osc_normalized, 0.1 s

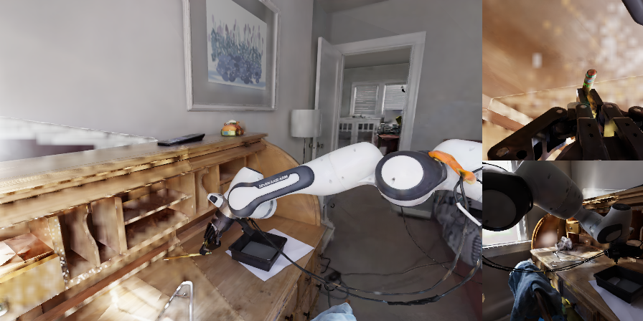R 833 292 45, 30 44 -85, -91 41 -11, 8. Camera 165 670 537, 75 -63 -21, -64 -77 -1

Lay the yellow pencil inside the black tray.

[-0.058, -0.133, 0.034, -0.016, 0.022, -0.011, 0.99]
